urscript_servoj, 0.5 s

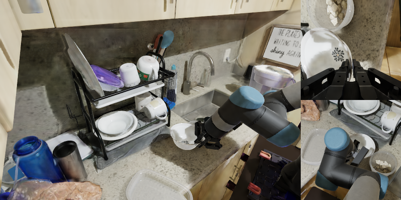R joints -163 -98 146 -161 -93 108, 336 229 140, 37 6 -93, -93 4 -37, 8. Camera 104 673 637, 66 -53 -53, -63 -78 -1
servoj([-2.8447, -1.7033, 2.5528, -2.8092, -1.6234, 1.8914])
rq_move(231)

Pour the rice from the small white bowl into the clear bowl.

servoj([-2.7304, -1.5624, 2.5674, -2.9713, -1.7356, 1.9536])
rq_move(255)
